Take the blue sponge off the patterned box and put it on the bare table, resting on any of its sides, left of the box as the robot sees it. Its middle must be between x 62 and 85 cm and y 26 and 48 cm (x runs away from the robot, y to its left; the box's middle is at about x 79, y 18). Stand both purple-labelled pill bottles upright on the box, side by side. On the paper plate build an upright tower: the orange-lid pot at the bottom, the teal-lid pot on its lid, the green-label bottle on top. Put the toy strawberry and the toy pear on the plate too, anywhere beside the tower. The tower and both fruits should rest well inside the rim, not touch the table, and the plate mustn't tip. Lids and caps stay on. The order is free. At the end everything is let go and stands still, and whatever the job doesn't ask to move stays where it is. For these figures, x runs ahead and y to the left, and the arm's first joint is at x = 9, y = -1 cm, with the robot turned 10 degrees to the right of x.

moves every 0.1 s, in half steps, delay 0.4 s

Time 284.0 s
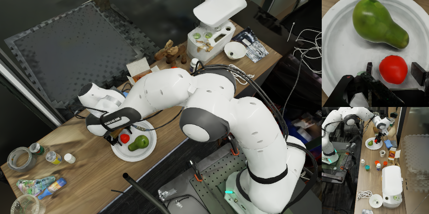C563 R457757338532591475439500420066e531631318

R546400524503514500500
R563408534504520501500
R579418537504524501500
R589434537504528501500
R592446537505530504500
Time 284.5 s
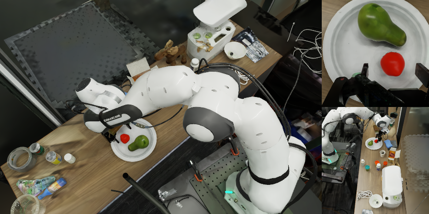C563 R456747342530593477438501422077e534627317

R589458537506532505500
R587468540508534509500
R585474539509536511500
R584478541509536511500
R584482541511536509500
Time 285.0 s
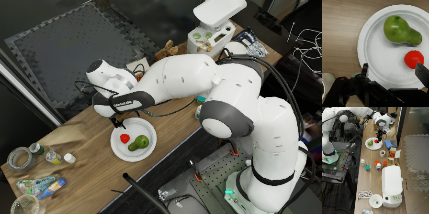C563 R469736353526594479426505433077e544617316

R584486541512536510500
R581490541512538510500
R581492541512538510500
R581496541511538512500
R578498541511538512500
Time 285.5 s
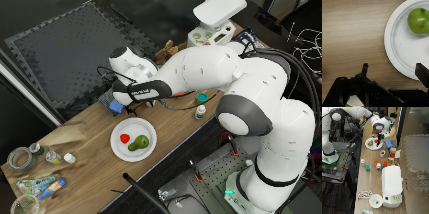C563 R482734366518597482413507450077e554611314

R577500543511536512500
R577502543512536510500
R574504543512534510500
R574506543512534510500
R573508544511532509500
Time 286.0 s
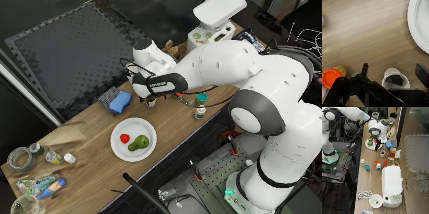C563 R497734378510599488404507472077e561607313

R571510543509528511500
R553506527506520508500
R545508521505518507500
R535506514505516507500
R531508513503514505500
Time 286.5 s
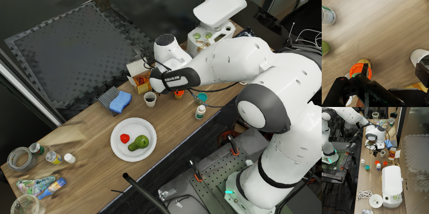C563 R510737390504600495400504492077e565605313

R529508512503512505500
R520506507500508506500
R517508504500506506500
R513510503499504504500
R513512503
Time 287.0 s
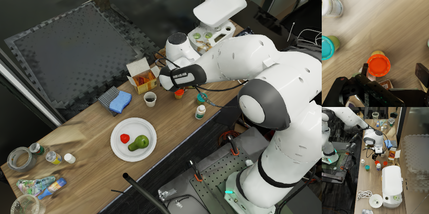C563 R517739396502600499400502501077e567605314

R512514505499504504500
R512516505
R513518506
R510516504
R504514501
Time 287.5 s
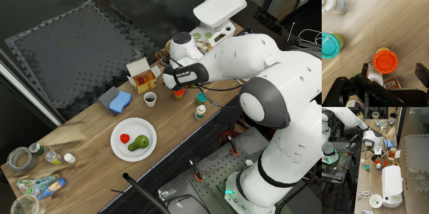C563 R520740398501600500400501504077e568605315

R501510498
R500508497
R500506497
R500506497
R500506497
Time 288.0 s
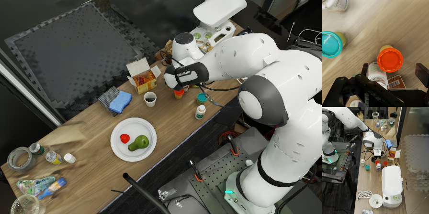C563 R522741399501600500400501506077e568606316

R500504497
hold
hold
hold
hold
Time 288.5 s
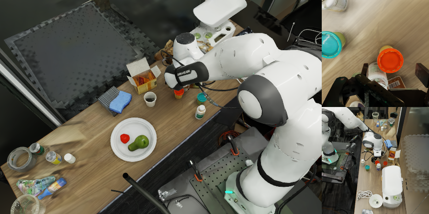C563 R522742399500600499400500506077e568606316

hold
hold
hold
R500516503
R499528502
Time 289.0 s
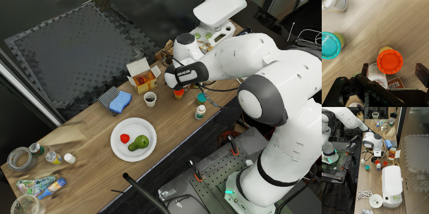C563 R522742399500600499400500505077e567606317

R499538502
R497540503
R497532503
R499526504
R498522506
R498520506
R498520506
R496522505
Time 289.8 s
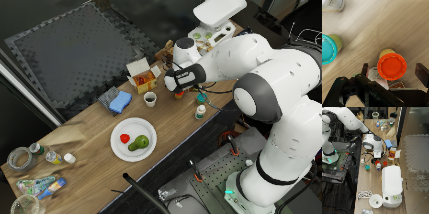C563 R522748398500600499400500505077e566608319

R496516505
R496512505
R496506505
R498502506
R498500506
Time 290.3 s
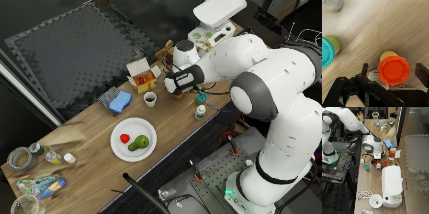C563 R522751398500600499400500506077e565609321

R498500506
R498500506
R496500505
R496502505
R497502503
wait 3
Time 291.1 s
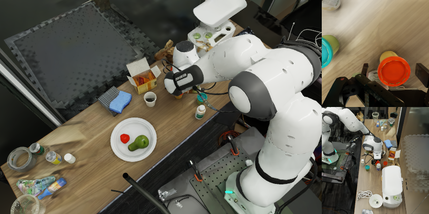C563 R522752399499600499400499505077e564610322

hold
hold
R501498498500500500460
R501498498500500500460
R501498498500500500460
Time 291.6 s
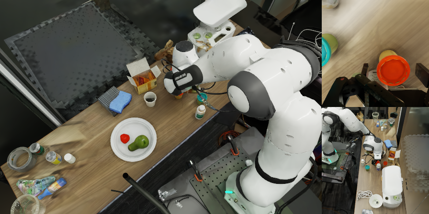C563 R521752399499600499400499505077e564610322

R501498498500500500460
R501498498500500500460
R503498497500500500460
R500484494500500500460
R498470493500500500460
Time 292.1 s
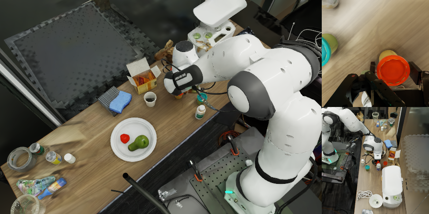C563 R521752399499600499400499505051e564610322

R491446487
R484424481
R474408469
R466402460
R458408448
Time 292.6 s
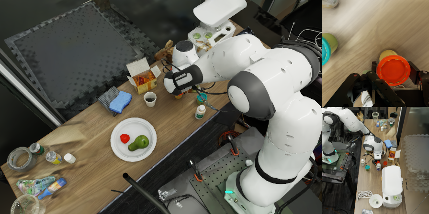C563 R521751399499600500400499505051e565609321

R453416441
R451430434
R451440431
R451452428502504494490
R452458427502504494490
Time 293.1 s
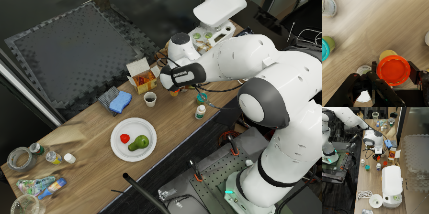C563 R513737394498600499400498504051e567605313

R451466426502504494490
R449470427
R449478427
R448482429
R450490430
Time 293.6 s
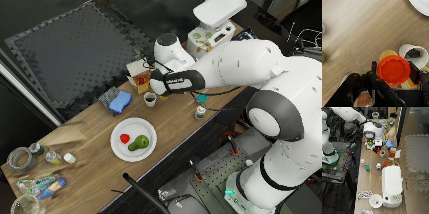C563 R500729382498600498400498504051e568602307

R448494431
R447500433
R446508437504502495490
R443520440
R442532445
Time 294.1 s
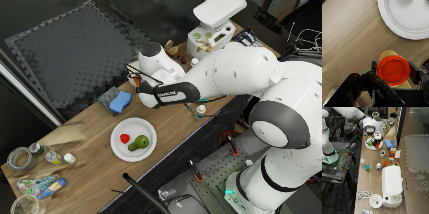C563 R487727369498600498400498504051e566602303

R441546452504504498490
R437556459504504498490
R442570469506504500490
R450572478506502500490
R461562487506502500490
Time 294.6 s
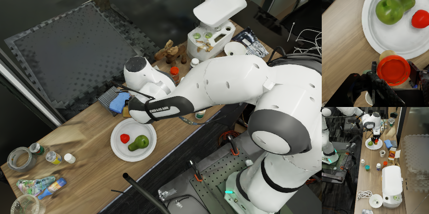C563 R477730355499600497400499503051e562603302

R470556498506504500490
R478548504506504500490
R482542508507504501490
R485538508507502501490
R486532507507502501490
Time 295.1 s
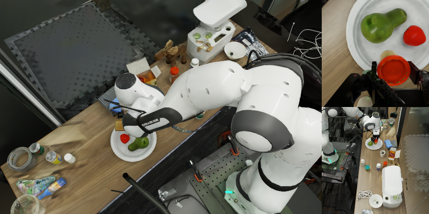C563 R470741348500600497400500503051e555607305

R488526505506502500490
R489524506506504500490
R489522509506504500490
R489522509507502501490
R491520511507502501490
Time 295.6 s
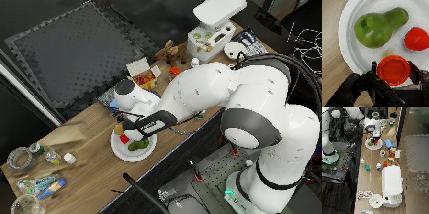C563 R469748348500600497400500503051e551609308

R492516509507502501490
R492510509506502500490
R492506509506504500490
R492504509507504501490
R495502509507502501490
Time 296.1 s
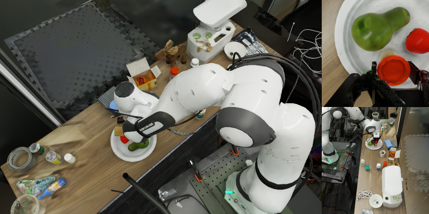C563 R468751348500600497400500503051e549611309

R495504509506502500490
R496504507
R496504505
R497502503
hold
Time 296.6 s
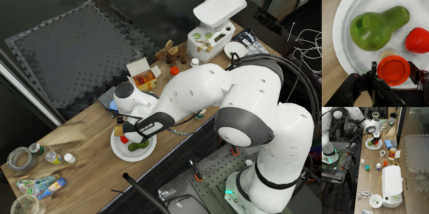C563 R468751348500600498400500504051e548611309

hold
hold
hold
hold
hold
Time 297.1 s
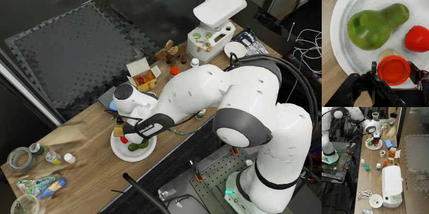C563 R467752349500600500400500504051e548612309

R500498500500500500532
R500498500500500500532
R500498500500500500532
R501498498500500500525
R502486501500500500516
R503470503500500500508
R499448510500502500500
R500428513500504500500
